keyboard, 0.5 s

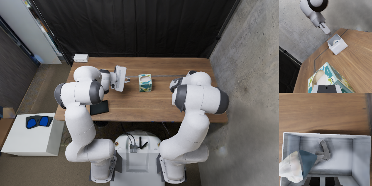R 350 1065 627, -1 100 2, 99 1 -12, 6. L -106 980 719, 94 34 8, -18 66 -73, 0. Camera 1191, -1 86 52, 100 2 0

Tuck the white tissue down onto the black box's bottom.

R> a9 r2 s1 z4
